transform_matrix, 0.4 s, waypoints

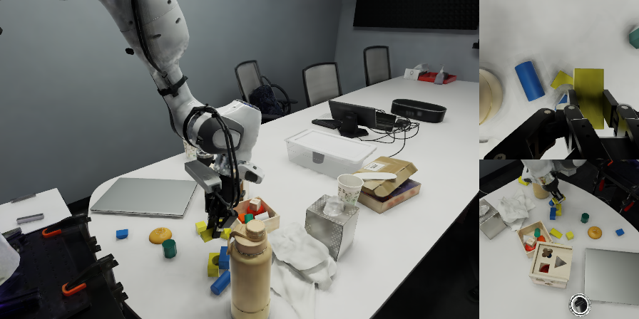R 471 -117 124, -33 3 -94, 14 99 -2, 29. Camera 126 -650 646, 57 69 -44, 77 -64 -1
matrix: -0.931 0.143 -0.335 0.471 0.142 0.990 0.029 -0.117 0.335 -0.020 -0.942 0.124; gripper: 0.029

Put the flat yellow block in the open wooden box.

matrix: -0.838 0.447 -0.312 0.630 0.422 0.894 0.149 -0.071 0.346 -0.007 -0.938 0.125; gripper: 0.000
